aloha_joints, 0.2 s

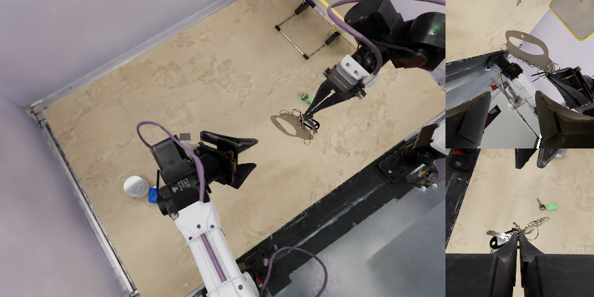R joints 27 82 72 -41 -60 -55, 240 -32 242, -11 91 -40, 98 17 11, 2. L joints -6 80 59 -48 52 -58, 243 123 201, 12 -81 -57, 61 -39 69, 59. Camera 159 252 809, 20 -14 -97, -55 -83 0
[-0.113, 1.389, 1.021, -0.831, 0.913, -1.019, 0.66, 0.472, 1.428, 1.256, -0.719, -1.040, -0.959, 0.03]

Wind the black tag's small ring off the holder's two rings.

[-0.158, 1.403, 1.068, -0.792, 0.866, -0.536, 0.67, 0.452, 1.495, 1.316, -1.067, -1.078, -1.206, 0.00]
